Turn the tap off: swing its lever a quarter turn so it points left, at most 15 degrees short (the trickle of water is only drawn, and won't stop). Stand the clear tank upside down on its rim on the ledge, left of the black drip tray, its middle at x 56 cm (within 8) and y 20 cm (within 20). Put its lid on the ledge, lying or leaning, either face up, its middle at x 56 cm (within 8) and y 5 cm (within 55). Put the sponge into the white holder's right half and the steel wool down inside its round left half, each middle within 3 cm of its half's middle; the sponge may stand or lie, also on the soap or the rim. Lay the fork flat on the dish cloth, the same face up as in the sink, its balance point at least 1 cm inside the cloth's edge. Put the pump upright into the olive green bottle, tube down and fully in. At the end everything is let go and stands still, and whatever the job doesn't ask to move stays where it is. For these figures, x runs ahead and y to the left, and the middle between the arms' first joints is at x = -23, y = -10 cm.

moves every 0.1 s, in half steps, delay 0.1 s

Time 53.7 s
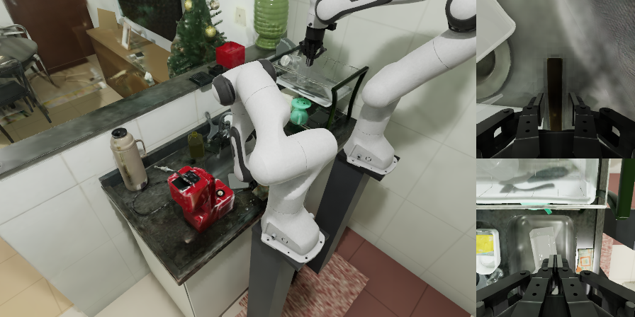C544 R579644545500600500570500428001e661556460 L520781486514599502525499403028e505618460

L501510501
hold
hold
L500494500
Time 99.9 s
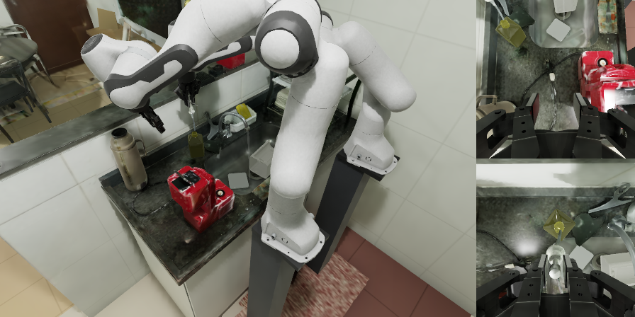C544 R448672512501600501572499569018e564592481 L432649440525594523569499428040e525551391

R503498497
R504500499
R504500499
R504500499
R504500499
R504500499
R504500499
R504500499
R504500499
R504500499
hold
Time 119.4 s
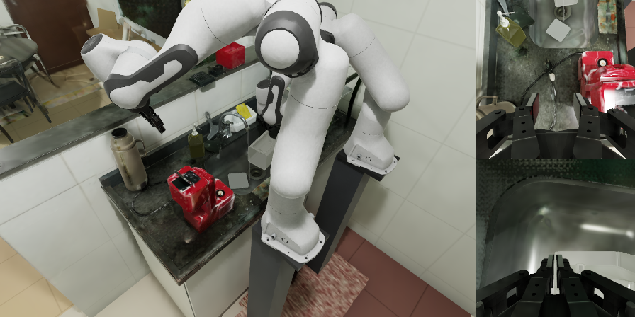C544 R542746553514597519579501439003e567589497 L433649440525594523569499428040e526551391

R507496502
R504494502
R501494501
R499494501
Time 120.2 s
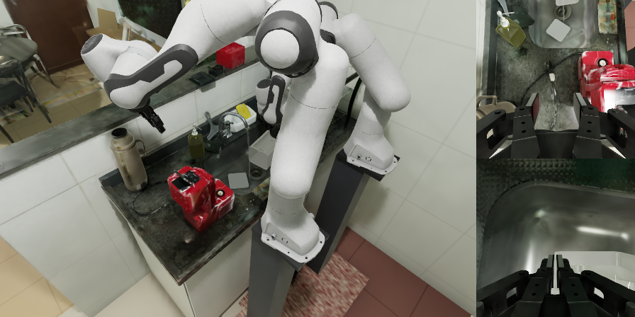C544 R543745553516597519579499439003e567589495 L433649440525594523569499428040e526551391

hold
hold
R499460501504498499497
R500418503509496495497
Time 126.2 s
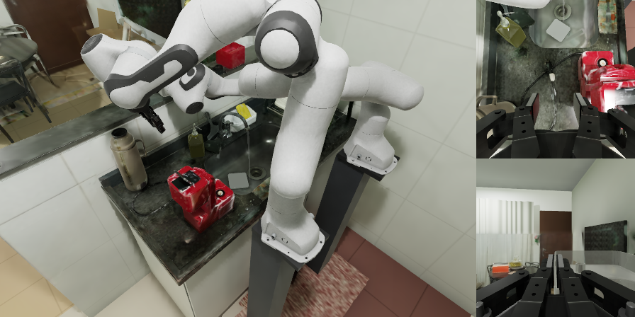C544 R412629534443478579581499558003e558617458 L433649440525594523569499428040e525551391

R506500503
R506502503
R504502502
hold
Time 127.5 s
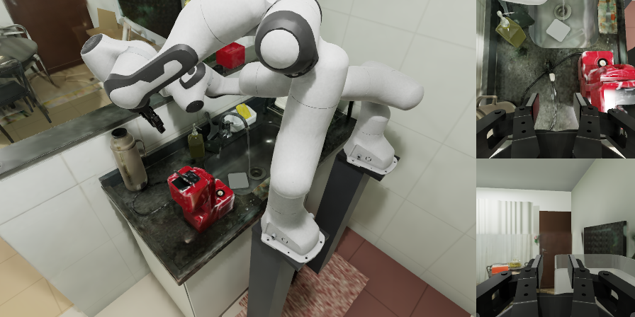C544 R413628534443478579581499558030e559616457 L433649440525594523569499428040e525551391

R545496436
R558492416
R591500418483500494500
R619510428467502485500
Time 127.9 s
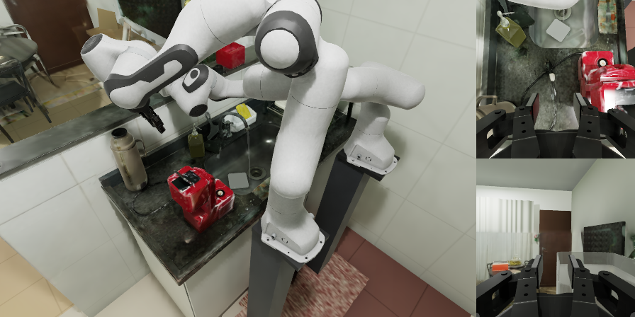C544 R418628525443479579581498558030e563611448 L433649440525594523569499428040e525551391

R636524464446506471500
R642536494432506459500
R644546516421506451500
R641552519413506447500
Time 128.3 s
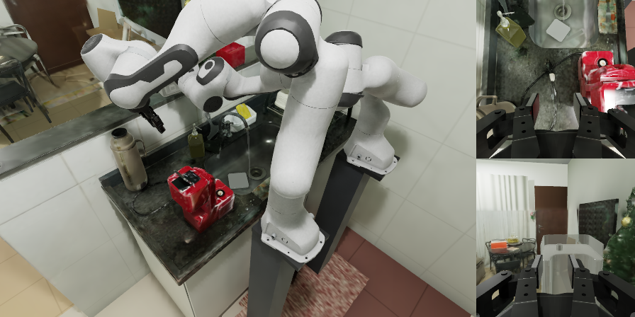C544 R434630519444502583583500556030e575594440 L433649440525594523569499428040e525551391

R637550512410504447500
R633542502410500450500
R633534496410498453500
R637528498411496457500
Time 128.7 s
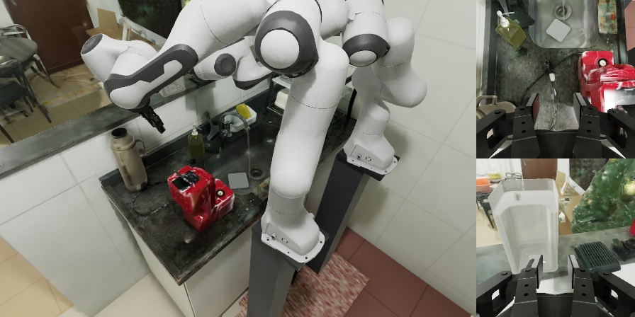C544 R454639523455549575586500551030e588570455 L433649440525594523569499428040e525551391

R646526498412492462500
R651528498413490466500
R656532497416484474500
R656534494420480482500
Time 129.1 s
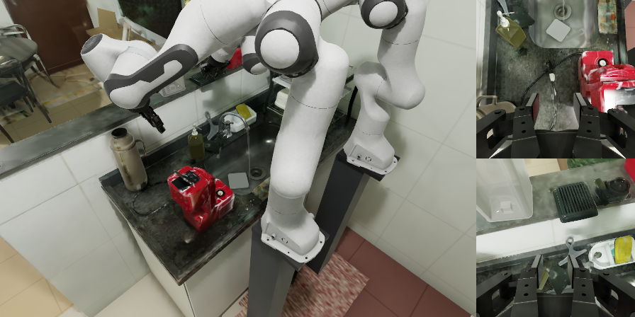C544 R474646524468584544585505552030e602557475 L433649440525594523569499428040e525551391

R655538490424474494500
R652538484426470506500
R648542480430468519500
R641542478435466530500
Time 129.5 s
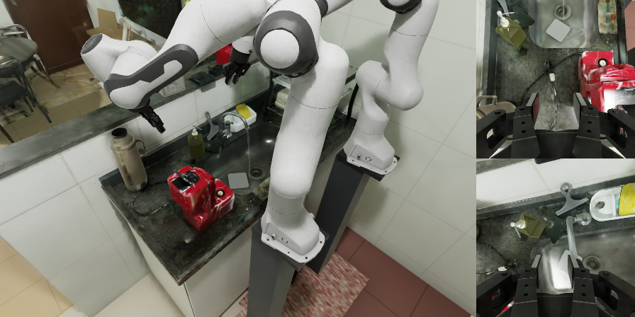C544 R499656522470595499578525558030e620552489 L433649440525594523569499428040e525551391

R631554482441470536500
R621564480446476539500
R603584475453484535500
R587600473461490531500
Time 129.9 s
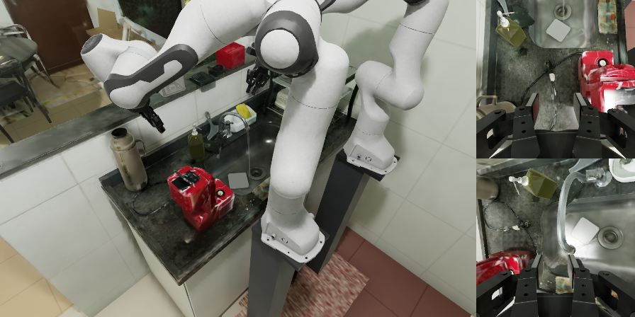C544 R517667520461587471565549558030e632552499 L433649440525594523569499428040e525551391

R565620475474498525500
R544632483484504518500
R526642490492512512500
R513648493497516508500
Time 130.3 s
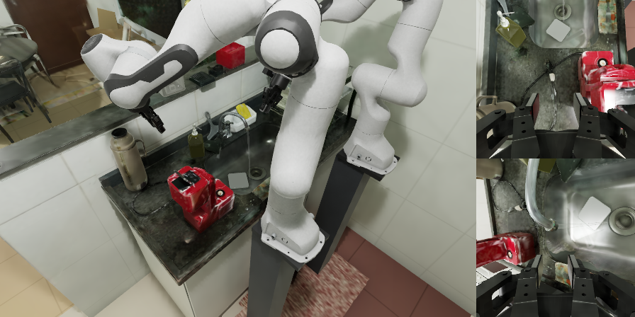C544 R531688515454578458559562552030e634558514 L433649440525594523569499428040e525551391

R503654494497520508500
R499660496494522508500
R486666499491526511500
R477672505491528514500
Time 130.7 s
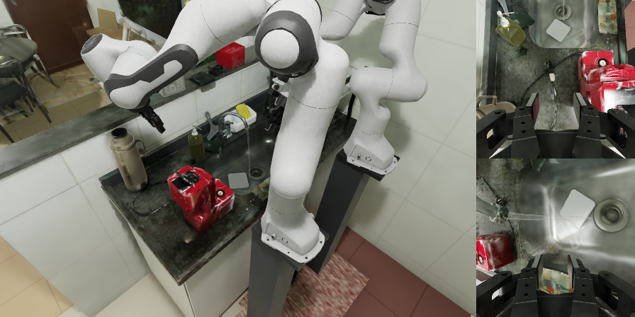C544 R538711511454580462562560550030e630575537 L433649440525594523569499428040e525551391

R453676511488532519500
R430682507482536525500
R407686502478540532500
R390686496475542534500
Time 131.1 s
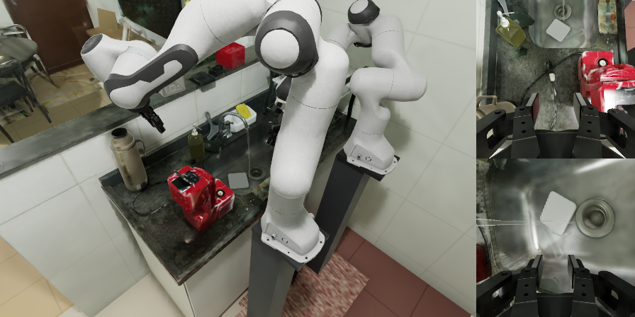C544 R540735513449579468565561546030e634609558 L433649440525594523569499428040e525551391

R386672495475542534500e560836474
R388656497476542533500
R500500500500500500500
R500500500500500500500
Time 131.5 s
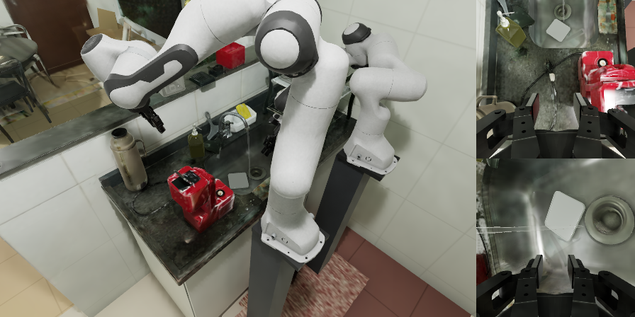C544 R535744506442573463561568540030e637631561 L433649440525594523569499428040e525551391

R495496532504506502500
R485500560506512503500
R484502565506512503500
R485502563506512503500e514496501
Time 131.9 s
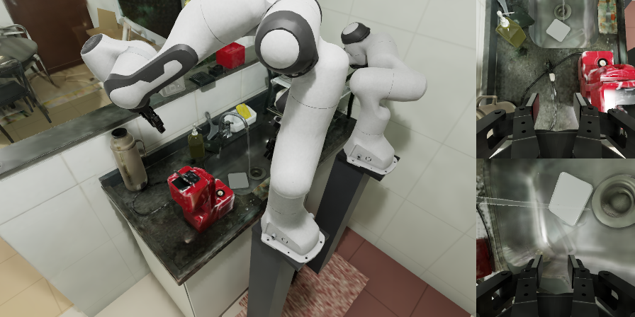C544 R537743500444573460560569541030e636631561 L433649440525594523569499428040e525551391

R485488563506512503500
R485474563506512503500
R486462562504512502500
R485450563504512502500
R483434567506512500500
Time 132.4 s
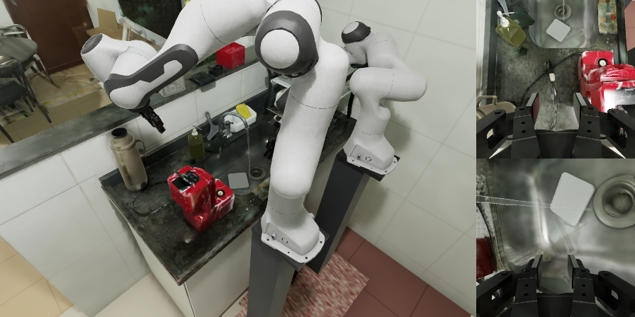C544 R536741500444573460559569542030e636629561 L433649440525594523569499428040e525551391

R483422573506512500500
R480390584506510497500
R478362594504508496500
R477338604506508495500
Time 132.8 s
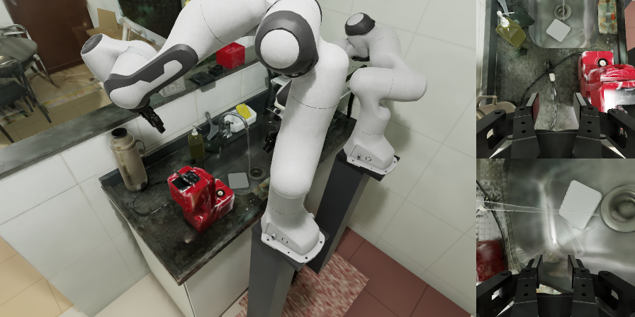C544 R533729503443572461559569542030e636614558 L433649440525594523569499428040e525551391

R479324607509506492500
R486322606510504490500
R491324602510504488500
R498344595512504486500
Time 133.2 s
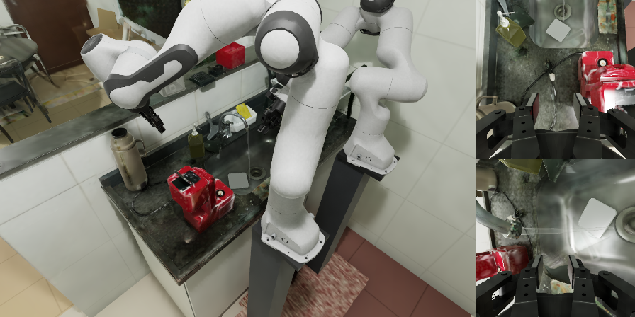C544 R528707511442571460557570543030e637588548 L433649440525594523569499428040e525551391

R503362588512506483500
R506396574510506485500
R503420562508506488500e506420380
R501450551505508490500e501454425
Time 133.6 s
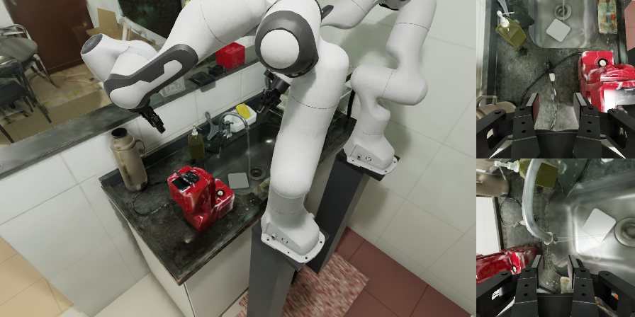C544 R528687518445575463559566546030e640564525 L433649440525594523569499428040e525551391

R494466544503508494500
R492474538502506496500
R489476535
R489476535
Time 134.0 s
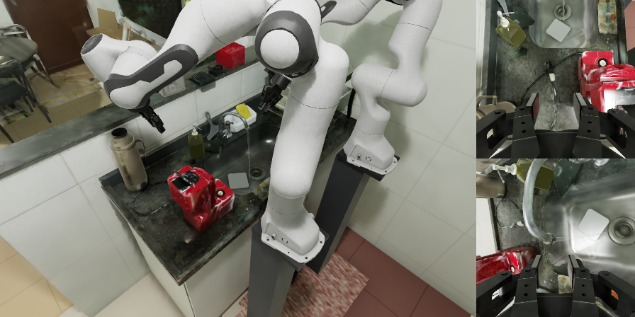C544 R529685520448577464561564547030e640559518 L433649440525594523569499428040e525551391

R487476536
R489478532
R491486522
R495494510
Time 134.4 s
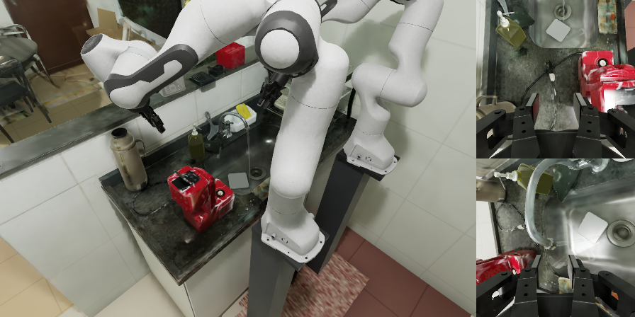C544 R528682524447577465562563546030e640559517 L433649440525594523569499428040e525551391

hold
R500502497
R500502497
hold
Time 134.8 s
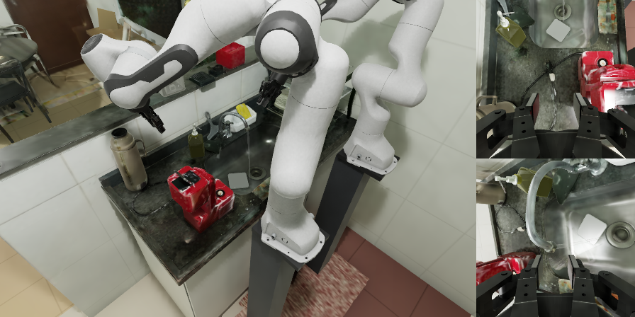C544 R527682525447578466563563546030e640558516 L433649440525594523569499428040e525551391

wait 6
R499498499e504502504
R500492503503500503500e504498493
R500484511504502504500e504490477
R502474520508502506500e500480459
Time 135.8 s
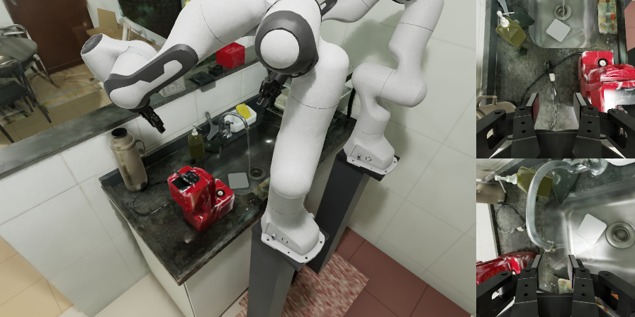C544 R527681525447578466563563546030e640558515 L433649440525594523569499428040e525551391

R505470528514502506500e494472438
R509472533515500505500e480466417
R512484530518500502500e462464407
R515500527518498499500e443466400
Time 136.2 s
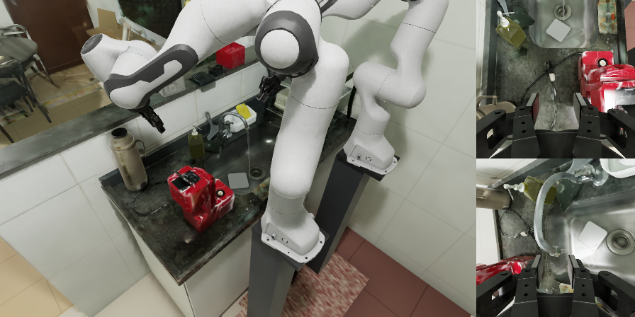C544 R527676527444577470561563548030e640555509 L433649440525594523569499428040e525551391

R516520520517498498500e424472401
R517542512514496495500e404480409
R517566506509496492500e390490422
R517586498505498490500e376500440
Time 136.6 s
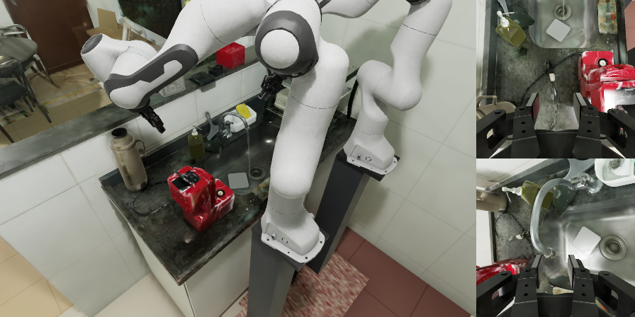C544 R529677528444579475561560553030e633552497 L433649440525594523569499428040e525551391

R517602489500498492500e370512460
R515612481496500493500e371520478
R512616472490500495500e376528498
R508614468487502498500e385534517
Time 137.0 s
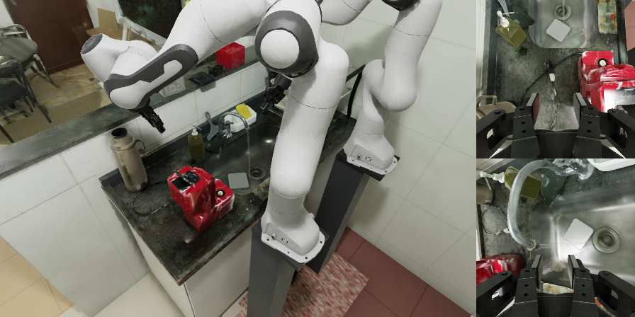C544 R533689524448581473563557552030e619552491 L433649440525594523569499428040e525551391

R505606465484502501500e398538532
R501594466484504504500e415538541
R497576470486506505500e432534541
R492560477490506507500e448530538
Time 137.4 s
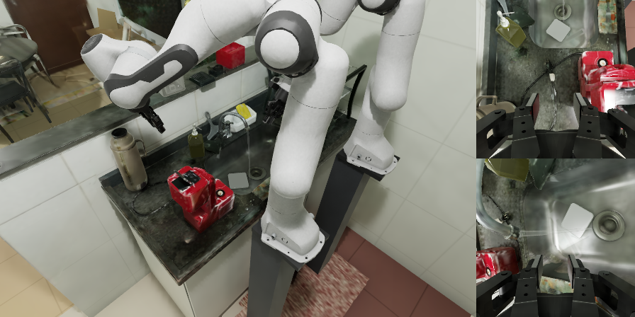C544 R535703517450580466565560547030e607556493 L433649440525594523569499428040e525551391

R489540485493504507500e462522530
R489524497498504507500e475516520
R490514504500502506500
R490508507501502507500
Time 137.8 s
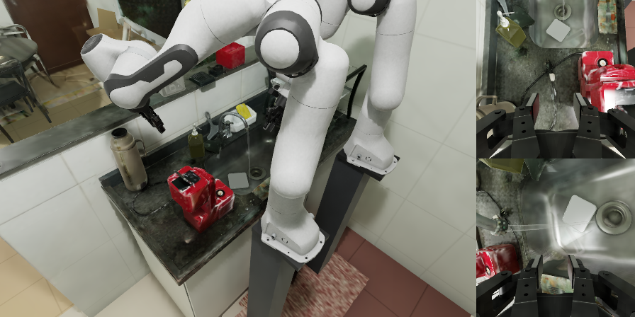C544 R535709514449578463565562543030e602558496 L433649440525594523569499428040e525551391

R491508505501502507500
R493508507503502506500
R494508505
R494508505
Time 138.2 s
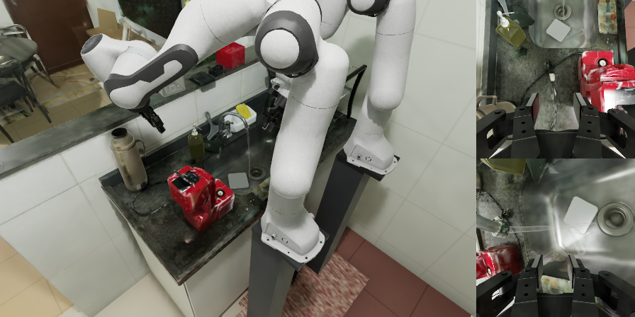C544 R535709514448577464564563543030e602559496 L433649440525594523569499428040e525551391

R497508506
R497506503
hold
hold
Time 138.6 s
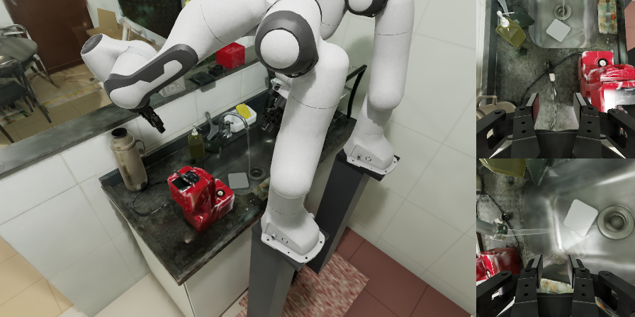C544 R534710515447577465564564543030e601559497 L433649440525594523569499428040e525551391

hold
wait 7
R503536497499502499500
R504574496
R503624492497506500500
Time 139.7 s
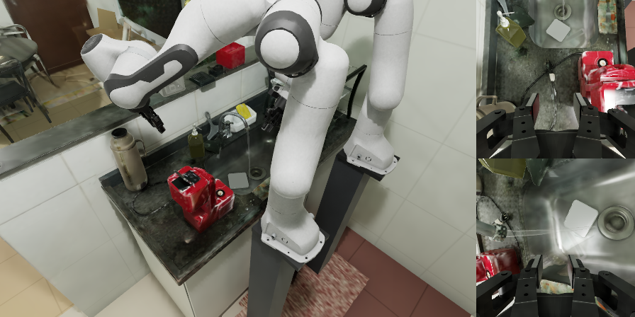C544 R534712514446577465564564542030e597562499 L433649440525594523569499428040e525551391

R500662492497506500500
R486686494496510504500
R473696498494512508500
R456694503491518514500
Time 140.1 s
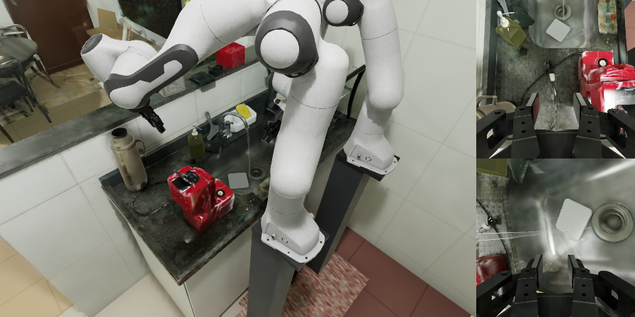C544 R534729512443575467564566538030e585572504 L433649440525594523569499428040e525551391

R443690506489522518500
R442670508491522519500
R443654506492522518500
R453622505492516515500
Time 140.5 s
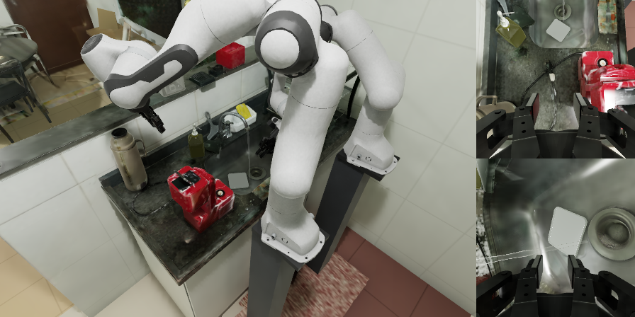C544 R527753512432567470562574527030e571595513 L433649440525594523569499428040e525551391

R460594504495512513500
R474560505497508508500
R484534507498504504500
R491516505
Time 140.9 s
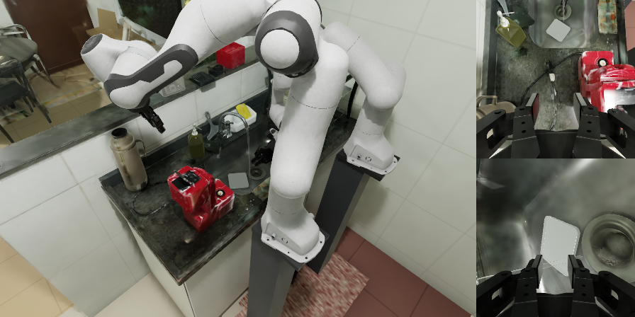C544 R522767512427562473559578521030e566610518 L433649440525594523569499428040e525551391

R496506504
R497504503
R500504500
R501504499
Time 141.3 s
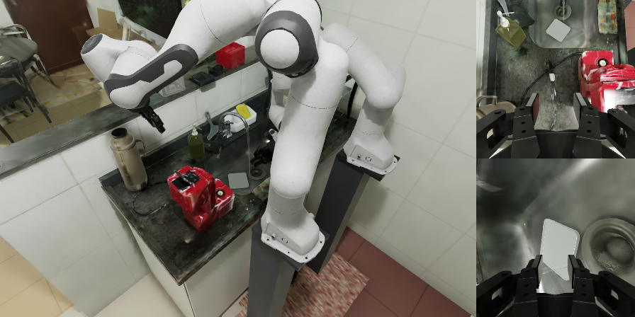C544 R521767513426562474558578521030e566611518 L433649440525594523569499428040e525551391

R501504499
R501504499
hold
hold
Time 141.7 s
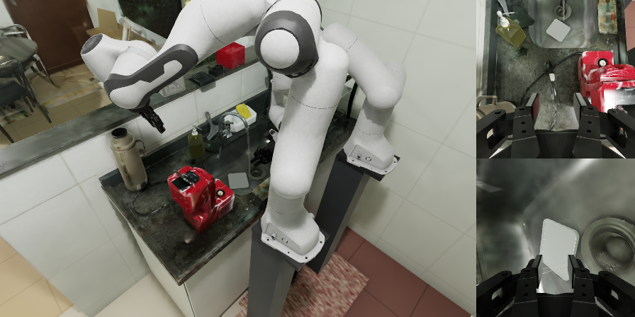C544 R521767512426562474559578520030e566612518 L433649440525594523569499428040e525551391

hold
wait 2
R473506476498502504500
R444514454498506510500
R416520433498512513500
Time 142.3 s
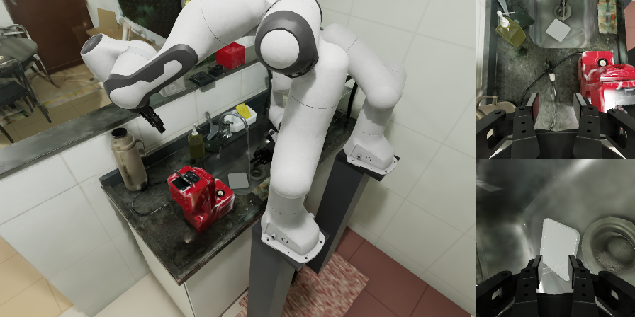C544 R520767511425561474558579520030e566613518 L433649440525594523569499428040e525551391

R402528422497514514500
R398534417497514514500
R398538420497514514500
R395536431500512511500
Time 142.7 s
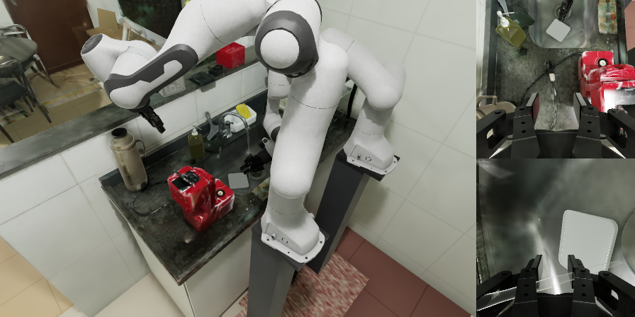C544 R505769500419554477553584514030e563618515 L433649440525594523569499428040e525551391

R394536442500508508500
R395532458501506504500
R396530471e485554473
R419534483e491552484
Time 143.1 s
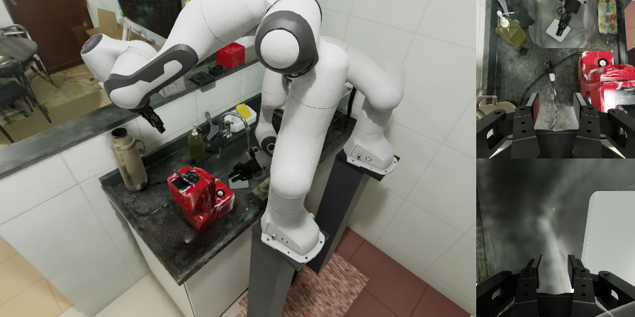C544 R490772491415549480548587511030e560626510 L433649440525594523569499428040e525551391

R438536489
R468546497
R486552499
R510546507
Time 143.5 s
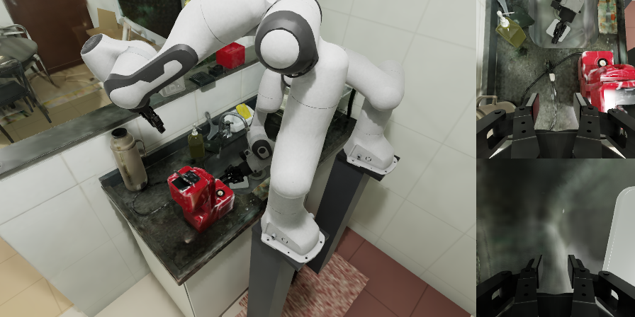C544 R481775489415549481548587511030e559632509 L433649440525594523569499428040e525551391

R524534514e508524517
R536520524e510508526
R544514533
R557514535
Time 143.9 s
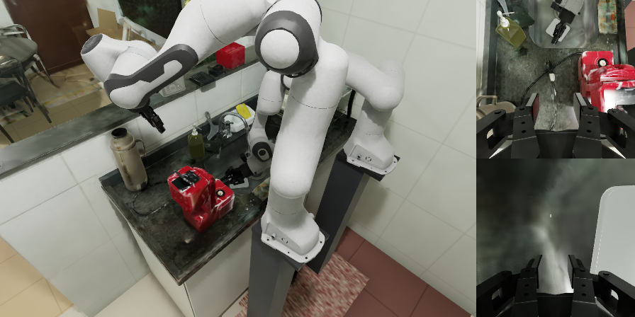C544 R482779491415549482548587510030e560635510 L433649440525594523569499428040e525551391

R567514533
R572516531502496496500
R577516530500496494500
R578516531500496494500
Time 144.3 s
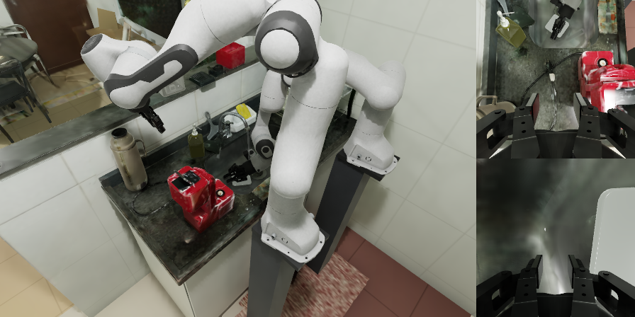C544 R486779496414548483547588510030e562635515 L433649440525594523569499428040e525551391

R581516531502496493500
R581516531502496493500
R580516530502496490500
R563498521500494492500
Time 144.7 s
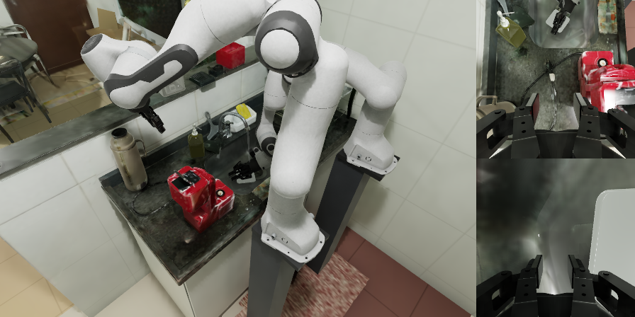C544 R492779501413547483546588509030e564634518 L433649440525594523569499428040e525551391

R545480510500494492500
R553472510503492486500
R565464514505488482500
R588464524507484475500
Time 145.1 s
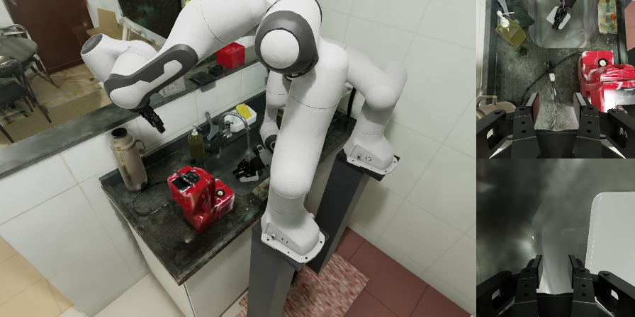C544 R498779504415550483549587510030e565631521 L433649440525594523569499428040e525551391

R608468534508482471500
R620472541508482468500
R627474543507482466500
R623474538507484466500
